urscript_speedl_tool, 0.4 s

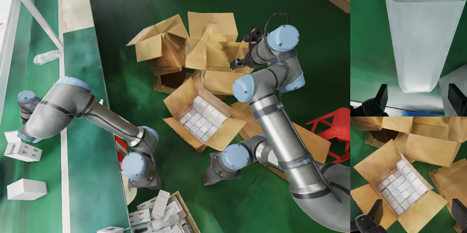R 307 606 579, -3 88 48, 100 -2 10, 88. L -924 961 385, -43 83 -37, 68 3 -73, 78. Camera 1029, -2 89 46, 100 2 0

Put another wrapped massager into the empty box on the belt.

speedl(in_tool([0.000, 0.000, 0.000, 0.00, 0.00, 0.00]), a=5) # right
rq_move(0) # right
speedl(in_tool([-0.019, 0.002, 0.100, -0.04, 0.11, 0.02]), a=5) # left
rq_move(29) # left
